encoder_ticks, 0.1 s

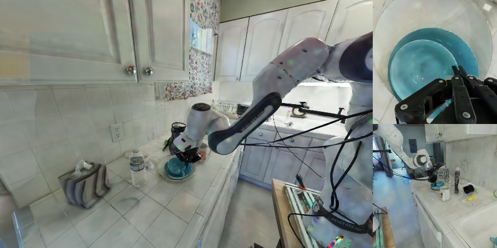R joints 8 11 -1 -127 -23 150 -87, 601 50 71, 26 -17 -95, -89 -42 -17, 4. Camera 368 539 489, 41 -85 -33, -90 -44 2
2145,2168,2032,601,1791,3753,1059,4

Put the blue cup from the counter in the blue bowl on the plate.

2145,2168,2031,601,1790,3753,1059,2
